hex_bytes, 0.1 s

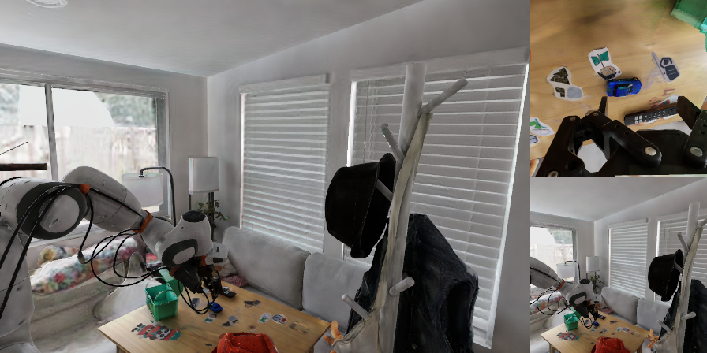R -193 567 1053, 4 92 39, -75 -22 62, 87. Camera 650, 0 14 99, 100 -3 0

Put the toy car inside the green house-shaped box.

7E87EA81A85A7E9824001
